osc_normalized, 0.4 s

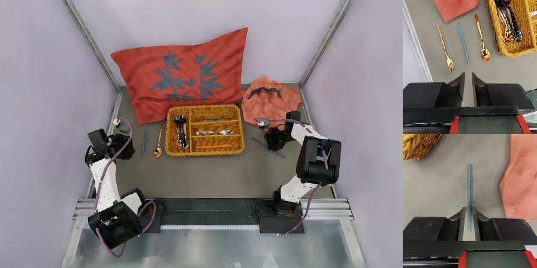R 298 -316 30, 28 40 -87, 79 -61 -3, 19. L 235 355 137, 68 -18 -71, -25 -97 1, 18. Camera -165 -2 963, 50 4 -86, 0 -100 -4

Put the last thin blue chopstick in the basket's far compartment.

[0.002, -0.001, -0.056, 0.000, 0.000, 0.000, 0.58, 0.000, 0.000, 0.000, 0.000, 0.000, 0.000, 0.58]
